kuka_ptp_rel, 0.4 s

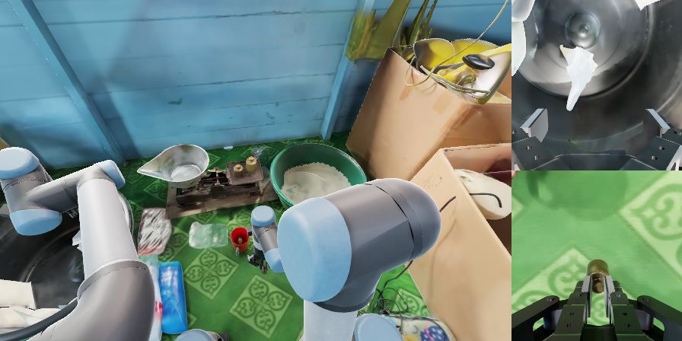R joints -162 -71 139 -147 -89 6, 276 12 91, -19 -5 -98, 21 -98 1, 11. L joints -147 -88 100 -119 -79 -141, 376 678 362, 15 31 -94, 5 94 33, 85. Camera -43 71 1008, 66 -4 -75, -4 -100 1

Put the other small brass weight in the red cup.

R: PTP_REL {A1 4.14, A2 0.73, A3 -17.45, A4 16.70, A5 -1.10, A6 -8.00}
R: GRIP(0.0)
L: GRIP(84.9)
